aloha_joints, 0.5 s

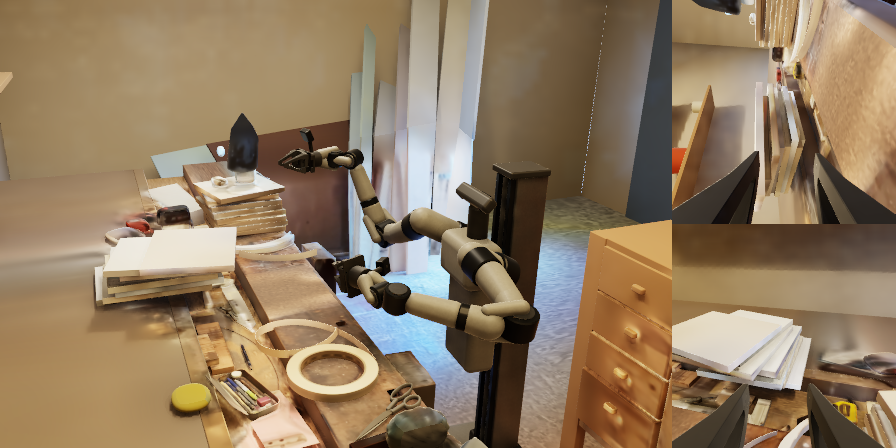R joints -24 49 61 -105 33 64 -63, 493 -506 352, 95 31 2, 31 -95 0, 35. L joints -31 75 -15 -131 1 -34 -21, 466 49 195, 31 -94 -17, -13 14 -98, 35. Torso joints 400. Base. Camera 909 1590 913, -26 -90 -34, -96 27 0
[-0.537, 1.308, -0.264, -2.291, 0.009, -0.601, -0.375, 0.39, -0.426, 0.862, 1.062, -1.832, 0.579, 1.123, -1.092, 0.39, 0.400, 0.000, 0.000, 0.000]

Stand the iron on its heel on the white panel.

[-0.537, 1.308, -0.265, -2.291, 0.008, -0.600, -0.375, 0.40, -0.426, 0.862, 1.062, -1.833, 0.578, 1.123, -1.091, 0.40, 0.400, 0.002, -0.025, 0.000]
